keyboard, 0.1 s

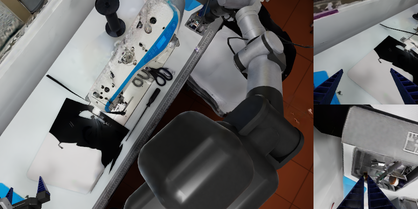R 198 1108 590, -24 94 25, -30 18 -94, 9. L -444 912 -133, -26 58 77, 93 -5 36, 103. Camera 1114, 0 99 15, 100 0 0

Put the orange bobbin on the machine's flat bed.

R> x9
